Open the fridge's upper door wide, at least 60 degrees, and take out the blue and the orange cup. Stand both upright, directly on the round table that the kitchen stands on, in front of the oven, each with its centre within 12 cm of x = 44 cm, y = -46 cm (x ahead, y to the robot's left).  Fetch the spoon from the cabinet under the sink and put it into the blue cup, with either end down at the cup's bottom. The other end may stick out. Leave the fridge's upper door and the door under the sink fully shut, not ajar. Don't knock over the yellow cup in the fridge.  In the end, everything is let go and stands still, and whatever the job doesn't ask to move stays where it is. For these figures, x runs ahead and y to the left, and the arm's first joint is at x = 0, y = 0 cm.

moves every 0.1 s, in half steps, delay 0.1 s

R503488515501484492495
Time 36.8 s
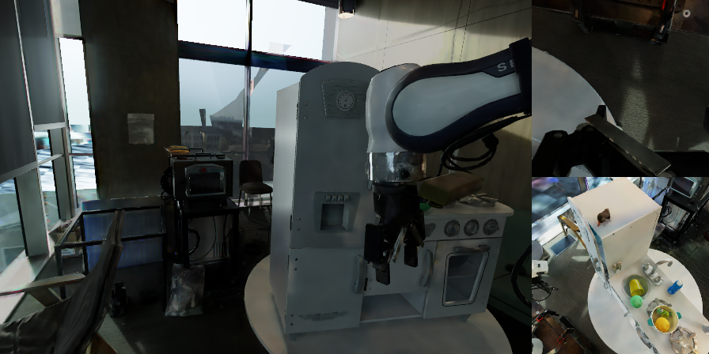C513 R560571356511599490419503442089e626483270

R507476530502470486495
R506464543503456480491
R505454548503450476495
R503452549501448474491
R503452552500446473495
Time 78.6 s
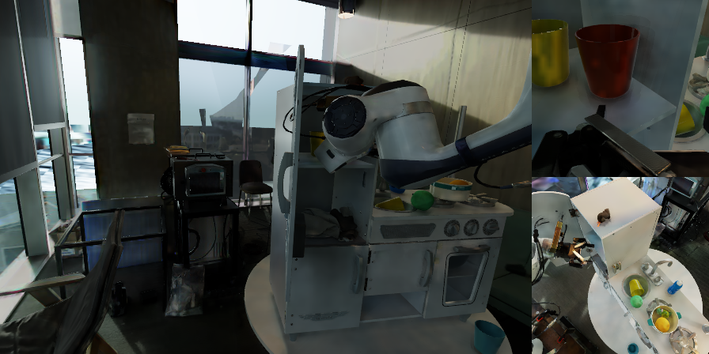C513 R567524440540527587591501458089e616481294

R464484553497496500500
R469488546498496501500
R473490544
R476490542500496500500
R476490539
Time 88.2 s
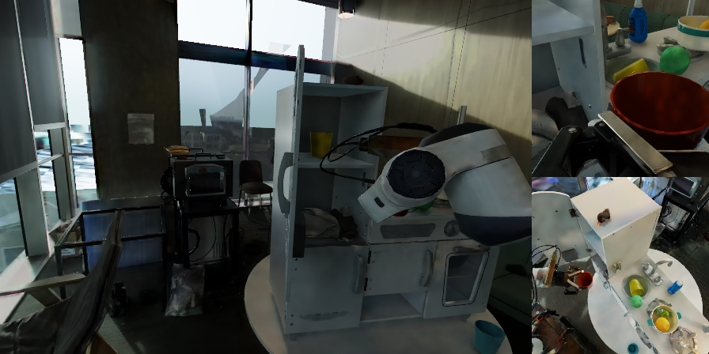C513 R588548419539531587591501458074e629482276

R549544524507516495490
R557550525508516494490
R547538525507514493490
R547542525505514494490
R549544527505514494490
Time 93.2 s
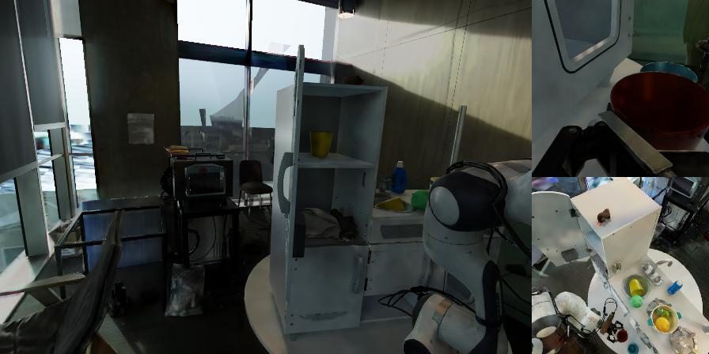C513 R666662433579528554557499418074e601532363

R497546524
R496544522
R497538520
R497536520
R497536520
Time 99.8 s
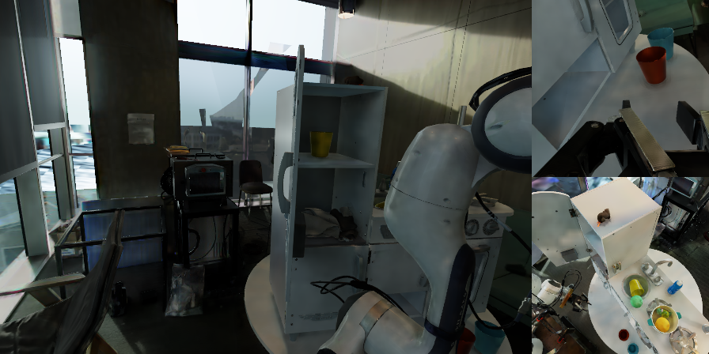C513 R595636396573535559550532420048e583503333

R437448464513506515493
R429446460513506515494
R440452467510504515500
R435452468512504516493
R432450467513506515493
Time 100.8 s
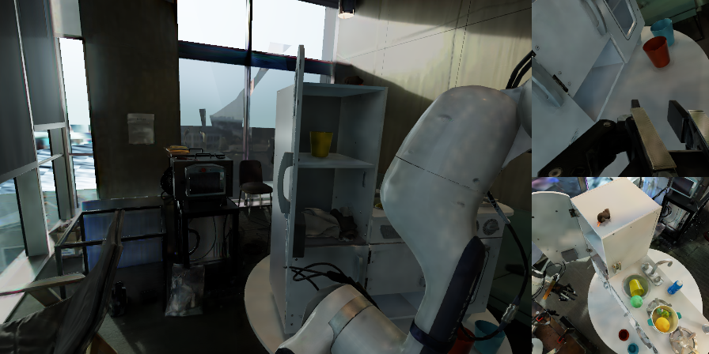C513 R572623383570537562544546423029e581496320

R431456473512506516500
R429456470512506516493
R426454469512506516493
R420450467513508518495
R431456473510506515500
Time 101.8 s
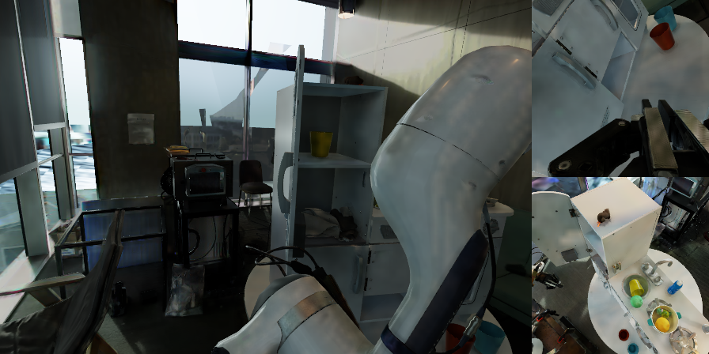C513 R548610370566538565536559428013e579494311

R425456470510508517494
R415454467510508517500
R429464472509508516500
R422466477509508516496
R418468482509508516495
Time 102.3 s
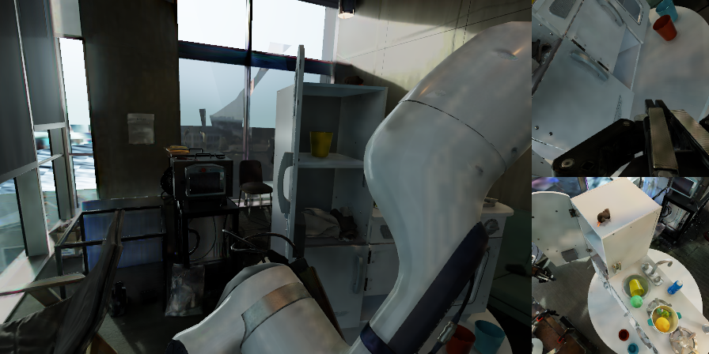C513 R535602364564539566531565431007e577494308

R407468483509510516500
R419476487508510514500
R415478494508510514500
R412478504506510515500
R402476511507510517498
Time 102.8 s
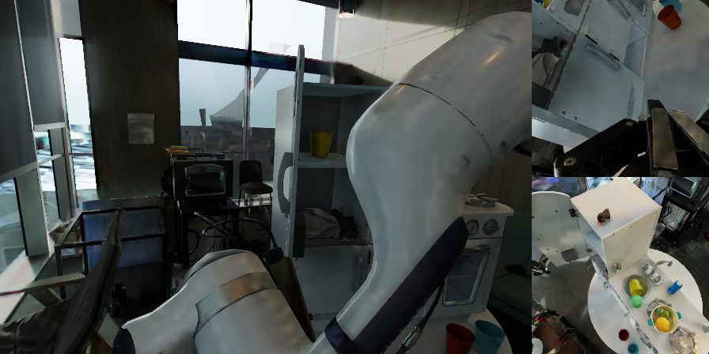C513 R522595361562540568527571434002e573496308

R416480513508510514498
R414480524508508514498
R410478535510508515498
R402474548510508515498
R415480543509506513498
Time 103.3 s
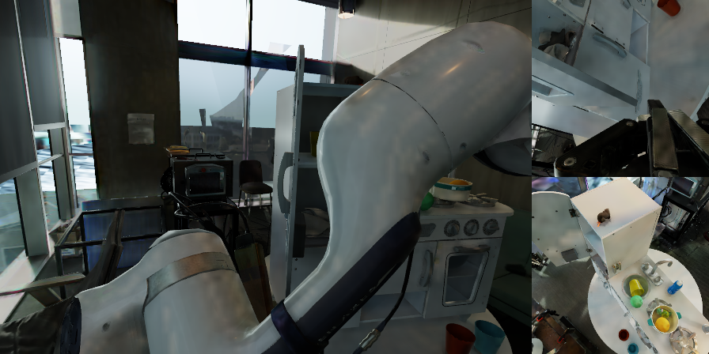C513 R509590363561542567519574436002e568500309

R441484562509506513498
R463488583509506513498
R477486602510506515498
R482490584508504514498
R504496578507502517498
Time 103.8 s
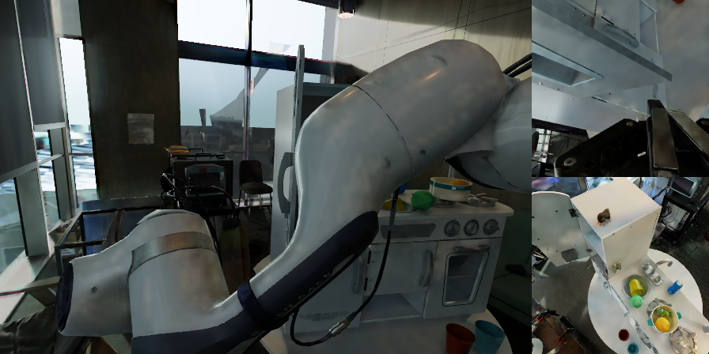C513 R503587373561542567512579439002e564504312

R524500571507502517498
R536500568510500517498
R562496549511500519498
R580492529512498521498
R568486513511498519498
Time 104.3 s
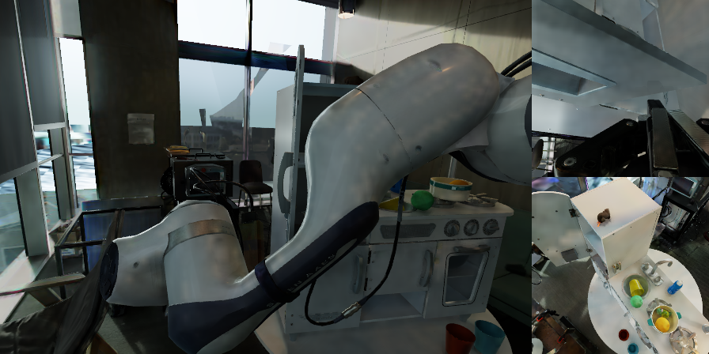C513 R509589384562544566505581441002e568502314

R575484505513498522498
R583484502516498526498
R584488501516500526498
R593490510517500530498
R596490515518502532498
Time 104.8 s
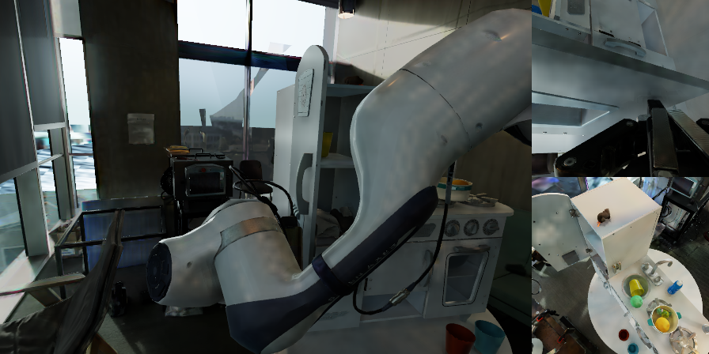C513 R523588384559544568497585448002e579494310

R603490520520502535498
R576488517515500528498
R573486524515500528498
R574486531517500530498
R580488539517500534498
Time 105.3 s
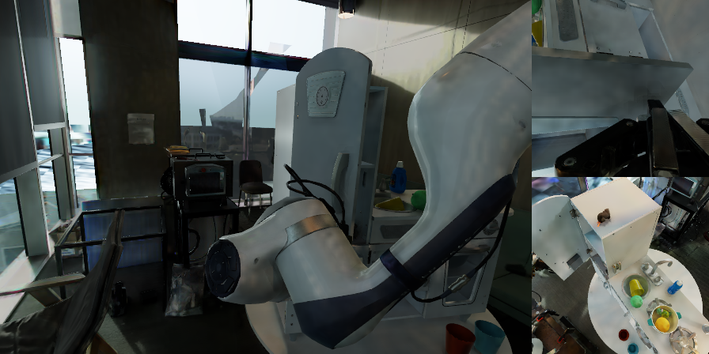C513 R539588386556546569483588456002e591487305

R562490532513500528498
R563488536513500528498
R562488542515500531498
R569488552516500533498
R555490542514500527498
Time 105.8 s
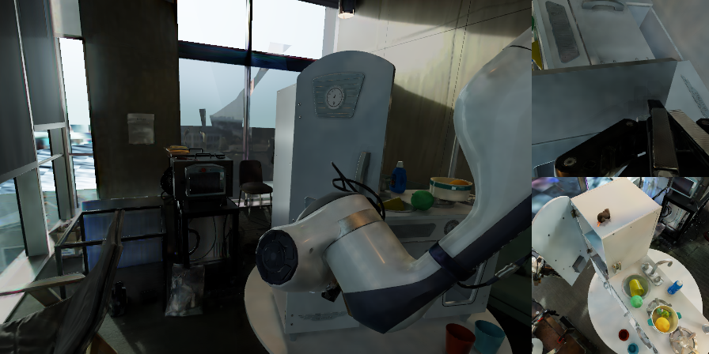C513 R552588393551548571469588463002e600483300

R552488549513502528498
R548488554514502530498
R553488568516502533498
R541490554513500528498
R539490558513502528498
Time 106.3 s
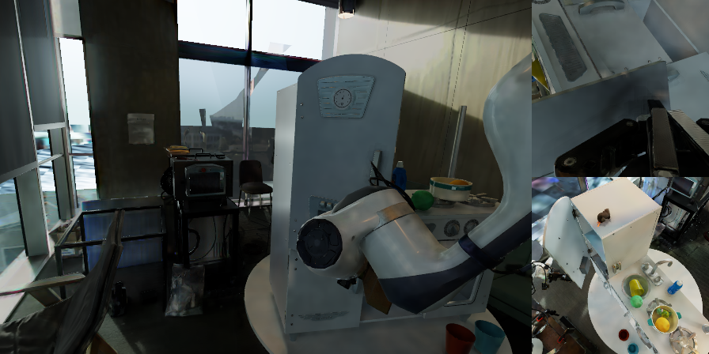C513 R563588402547549573456585471002e606482298

R534490564512502531498
R537490576514504534498
R529490561511502529498
R524488569511502529498
R516488577512504531498
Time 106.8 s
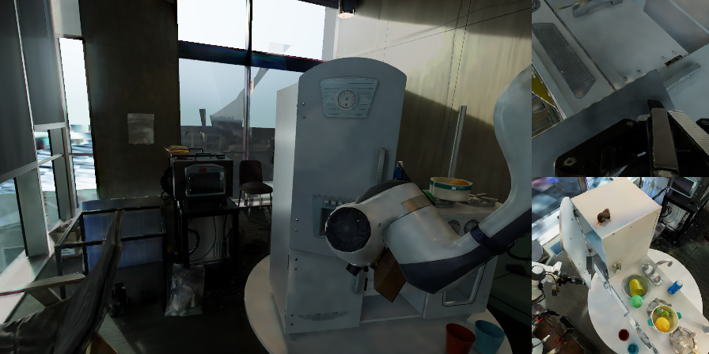C513 R572589413543551575443579479002e609481299

R516486592513504532498
R512488600513504532498
R507494599511504529498
R499500592509504526498
R490502569506502518498
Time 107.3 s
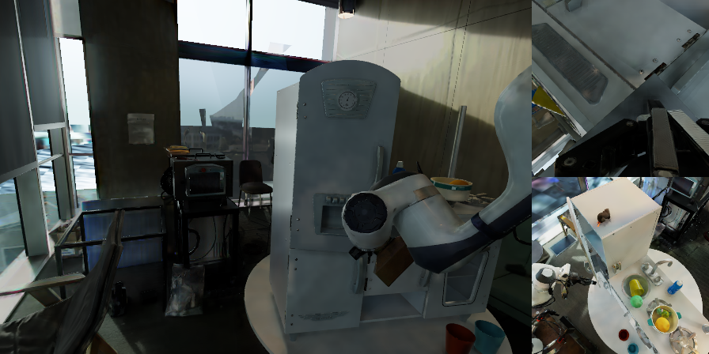C513 R577587426538552576430570487002e610482302

R486502559506500515498
R483500556506500515498
R485498555506500515498
R489498547504498512498
R490498544504498512498
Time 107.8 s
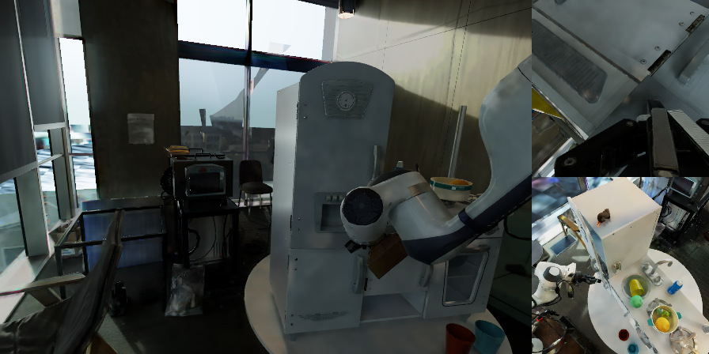C513 R577588433537553576425565490002e608483307

R490498541504498512498
R490496541504498512498
R490496541505498511498
R491496543505498511498
R491498539504498509498
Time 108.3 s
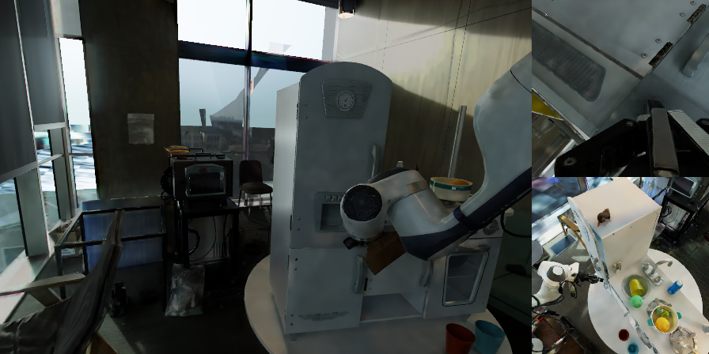C513 R577587436535553577422563492002e608484309

R490498534503498508498
R490498527502496506498
R490498524502496506498
R491496521502496506498
R491496521502496506498
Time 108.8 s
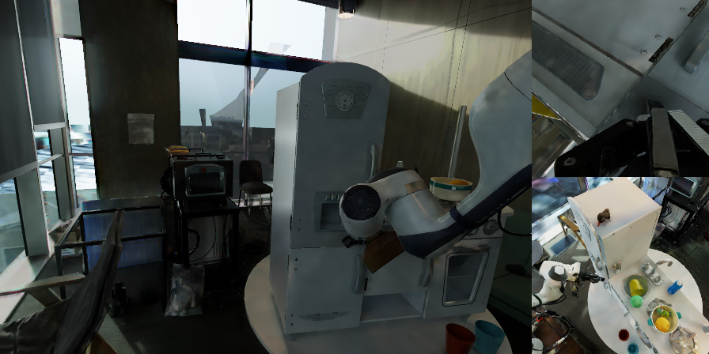C513 R577588438535554577422562493002e607484311

R494496519502496506498
R496498515
R499500508
R499498508
R499498508
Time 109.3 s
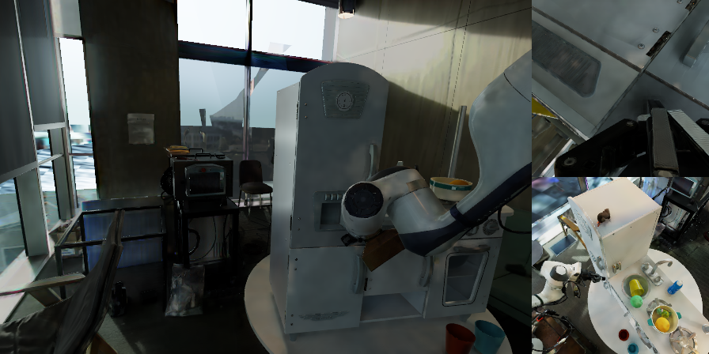C513 R576588440533554577420559492002e607484311

R499498508
R499498508
R499498508
R499498508
R499498508
R499498508
R499498508
R523498491501506509498
R547498473503512518498
R560496464503514522498
R581500455503518525514
R590502448504518529500
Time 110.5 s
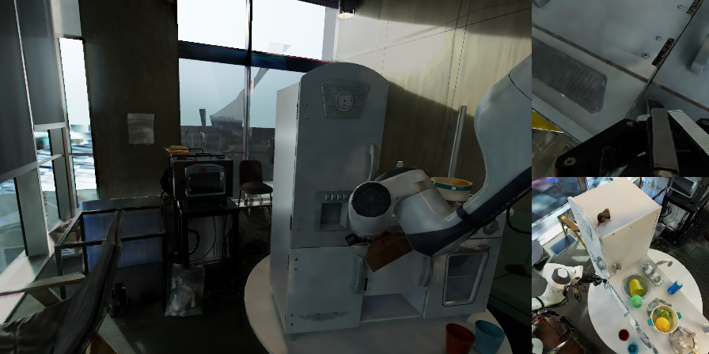C513 R581589440532556576415553497003e609484311

R583502448504518527500
R587510453504518527500
R586516458504518527500
R583518465504518527500
R585524471503518528508
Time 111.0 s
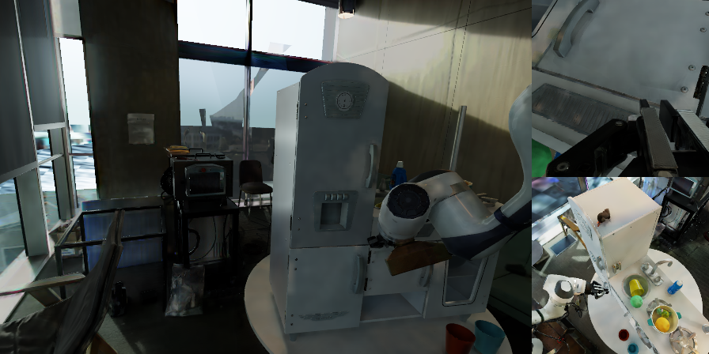C513 R597592436531560574408537509016e614483307

R585524478504518529508
R583526482505518528506
R583530485504518527511
R579536490503518528511
R573538495501518526508
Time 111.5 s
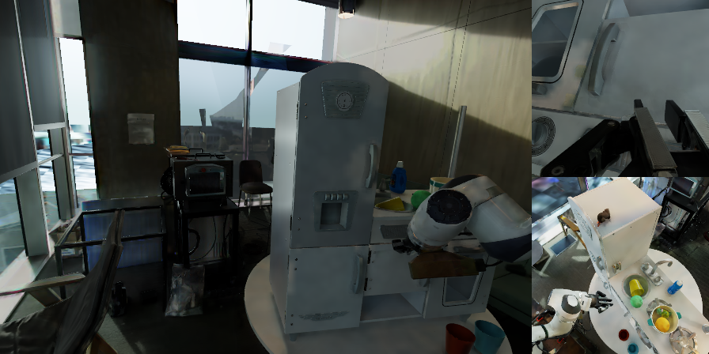C513 R615597434529563572404520520031e617483308

R550528501501512519500
R539522507502510516511
R530518508503508515511
R527516507503508515510
R526514509502508513500
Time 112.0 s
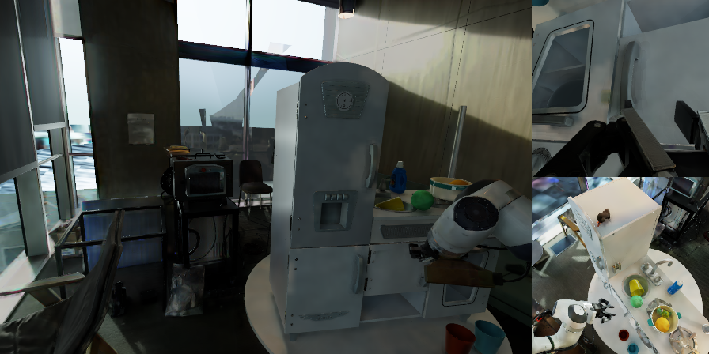C513 R626603434527566570405509528046e619484312

R522512507501506512500
R515508507501504509500
R512506506500504507500
R510504507502504506500
R511504505502504506500
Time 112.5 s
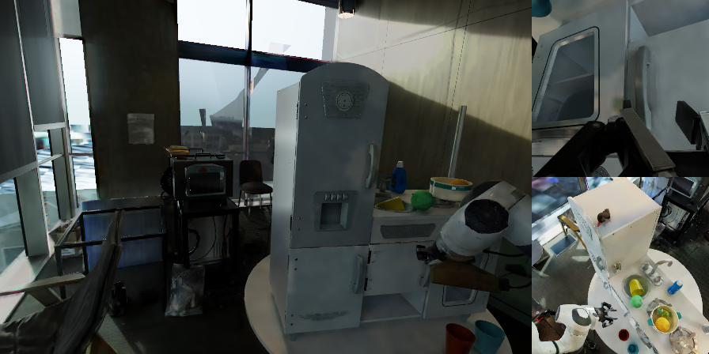C513 R631605434526567570405503532047e619485315

R511504505502502506500
R505502504
R501500504
R495498503
R492496503
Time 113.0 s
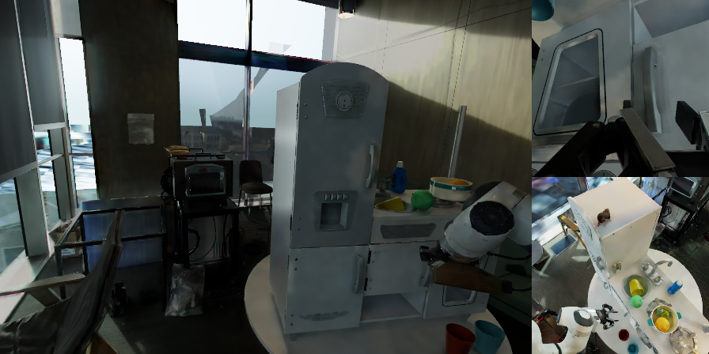C513 R634606435526567569406501534047e619485317

R492496503
R492494503
R492496503
R494496502
R493498500
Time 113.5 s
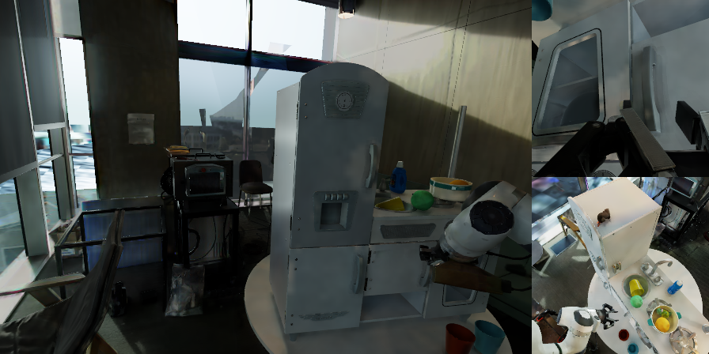C513 R633606435525567570406500534047e619486317

R494498499
R496498501
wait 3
R508520519
R515542538
R515544538
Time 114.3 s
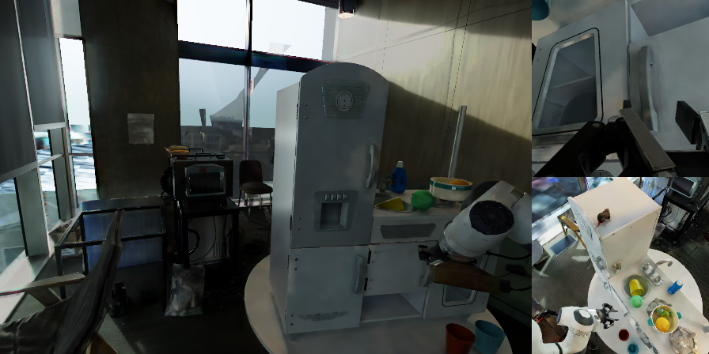C513 R633606436525567570406500533047e619486318

R518558549
R521564554
R521558554
R522552551
R518538539e521528546
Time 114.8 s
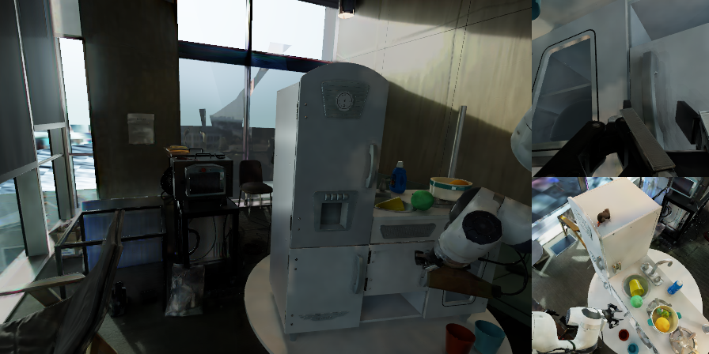C513 R635615443524567570406500533047e618491328

R514528530e525520531
R514516520
R515508511
R513502508
R509502506
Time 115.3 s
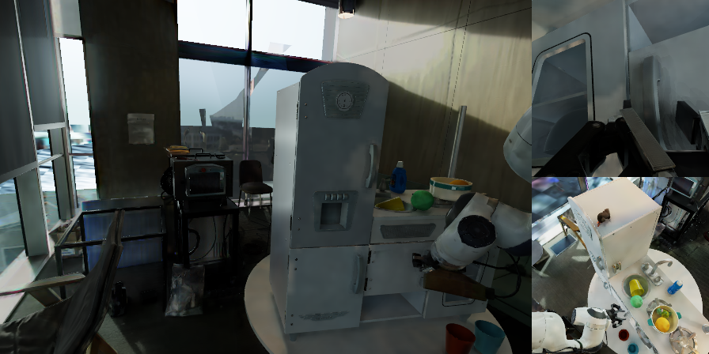C513 R636619447523568570406498534047e620494333

R510502503501500494460
R510502503499500496460
R511504502499500496460
R508504501500502497466
R506504501499502498476
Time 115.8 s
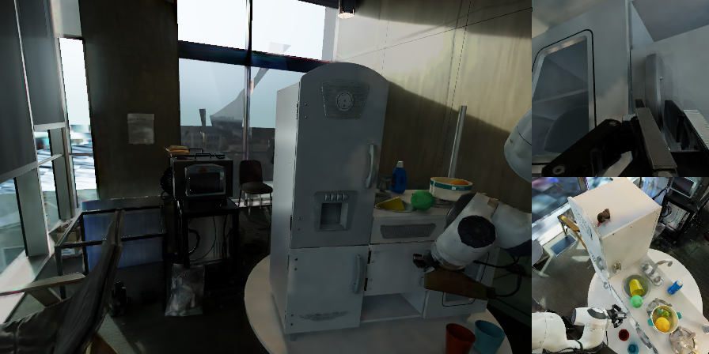C513 R637619447524567570406499533021e621494333

R504502499500502500484
R504502499500502500484
R504502499500502500484
R504502499
R504502499
R504502499
R504502499
R504502475500508500490
R502502452498516501490
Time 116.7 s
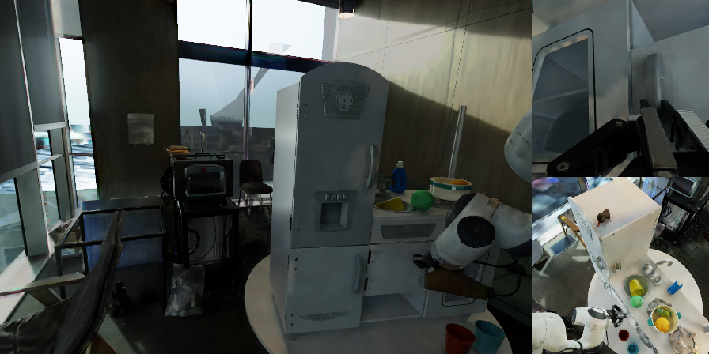C513 R637619447524567570406500533016e621494333

R499502422498524501490
R494502396498530501490
R489502385498530501490
R478502373497530502490
R469502367496530501490
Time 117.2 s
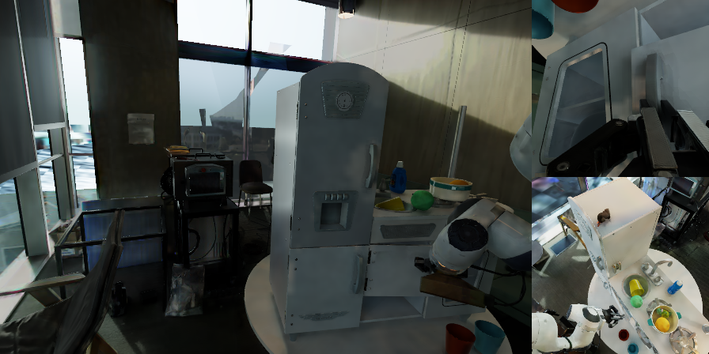C513 R636619439534567566411500546016e619490328

R463502369494528502490
R451502373497528502490
R443500376497528502490
R438500382497528502490
R428500389497526502490
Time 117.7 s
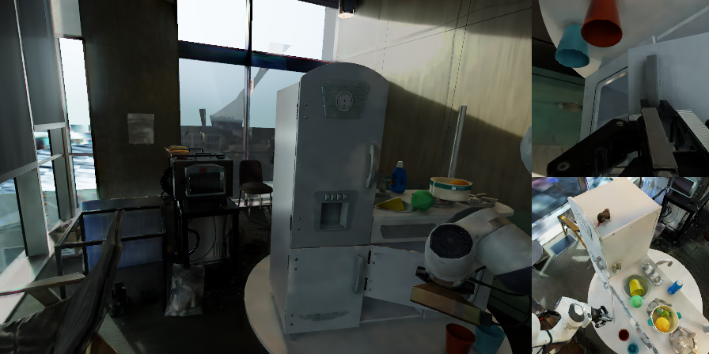C513 R631619421547568557423500564015e616486317

R421498397498526504490
R420498405498524504490
R412498415498524504490
R408498423498526504490
R410496432499526506490
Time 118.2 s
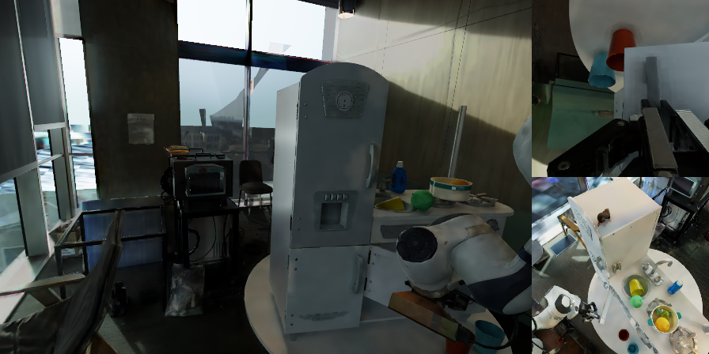C513 R619619406556569545437501577014e613483309

R405496443501526504490
R405496453501526504490
R409496459502528503490
R410496471503530500490
R407496476503530500490
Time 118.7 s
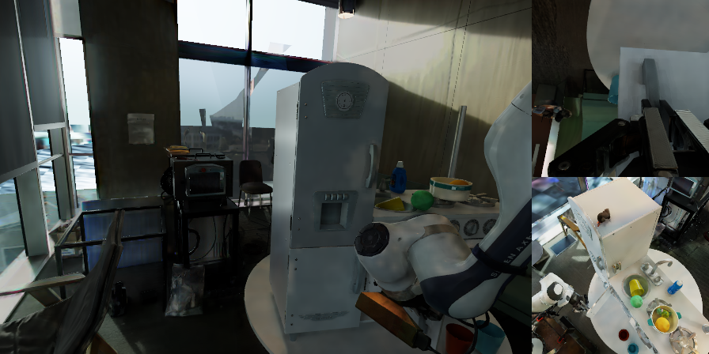C513 R602620396561571534451501587013e607484309

R403496481502530499490
R394496490502530499490
R392496496503530500490
R394496502503528500490
R415496504503520500490
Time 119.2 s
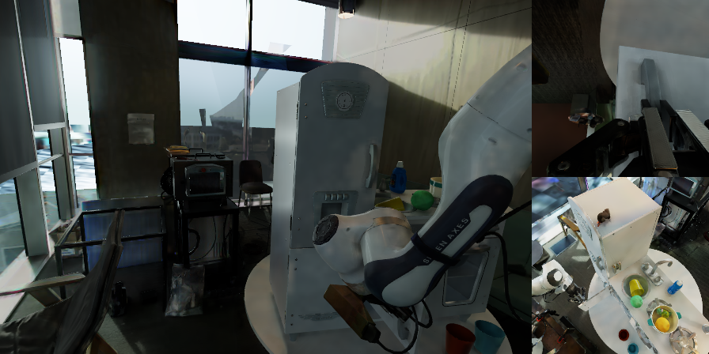C513 R587620394566572521469501595014e600487316

R424496510503516500490
R433496513504514499490
R434496515503514500490
R438496517503512500490
R443496516504510502490
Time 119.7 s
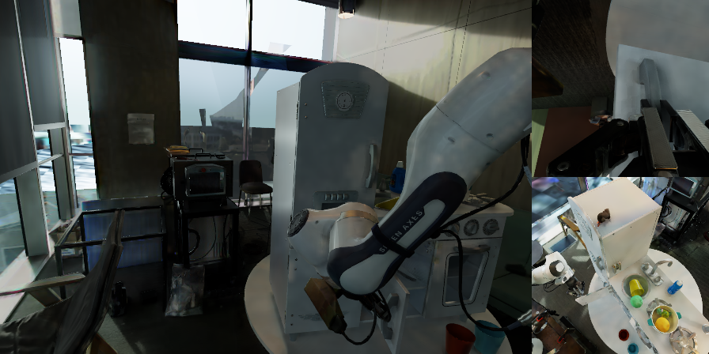C513 R577620394568572513480502598015e595491322

R447496516504506502490
R452496515504506502490
R454496515504504502490
R454496515504504502490
R457496516504504502490
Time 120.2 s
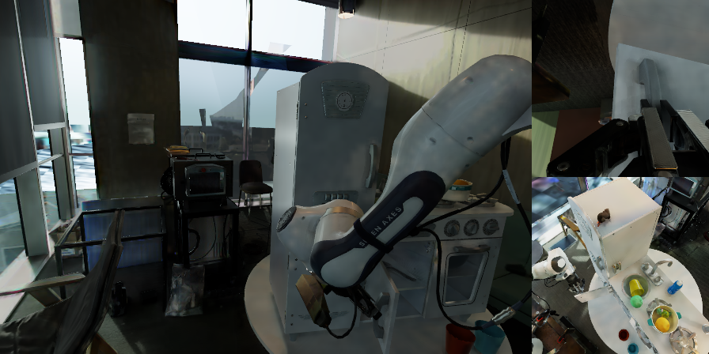C513 R572620395569572509485502599015e593493325

R462496515
R468496513
R471496511
R474496511
R475496510
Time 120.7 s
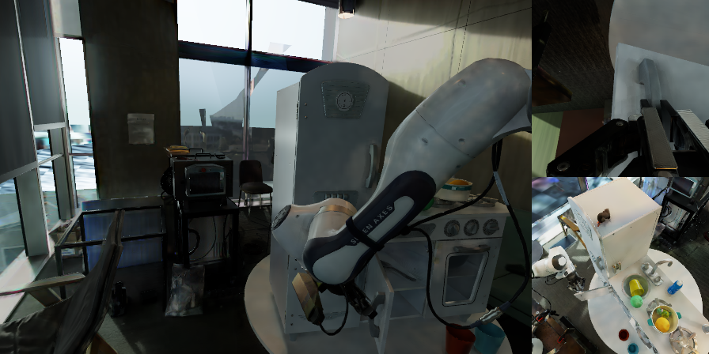C513 R570620396569572507487502599015e591494327

R475496510
R480496510
R486496508
R495496503
R501496502
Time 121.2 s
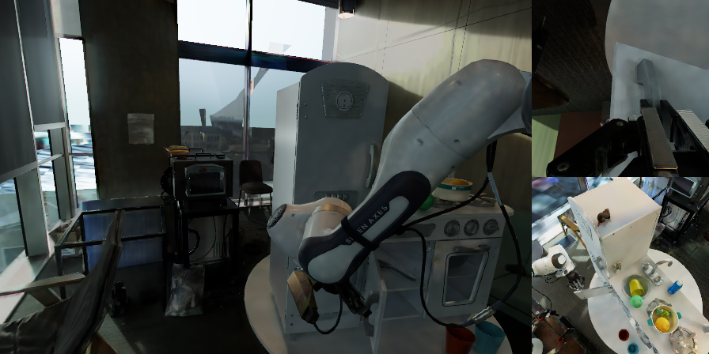C513 R567620397568573509486501599016e590495327

R503496500
R504496499
R504496499
R504496499
R504496499
R504496499
R504496499
R504496499
R504496499502500499523
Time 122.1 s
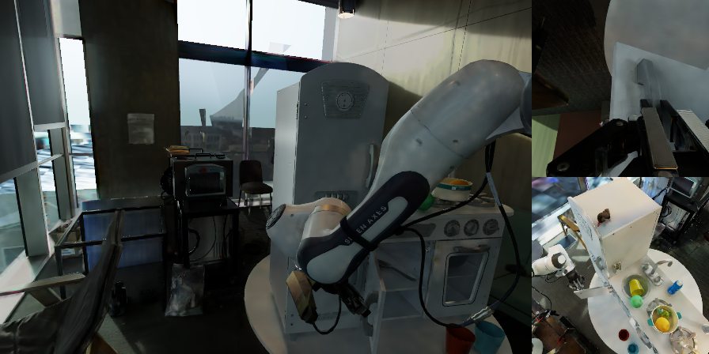C513 R567620397568572509486501599016e590495327

R504496499502500499523
R504496499502500499523
R504498499502502499514
R507500500502502499505
R506502498
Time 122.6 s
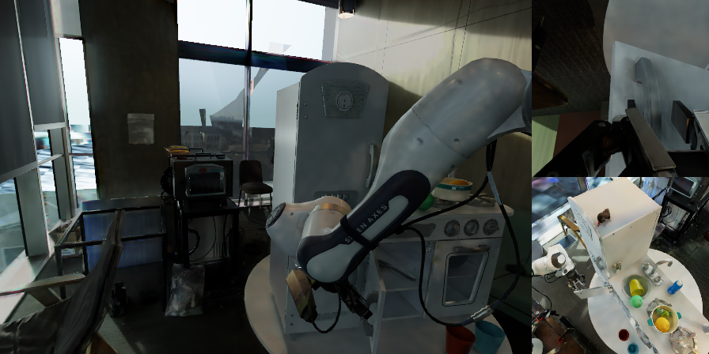C513 R566619397568573509486500599039e590495327

R506502498
R503502498
R503502498
R503504498
R502504499
hold
R476462500499492498500
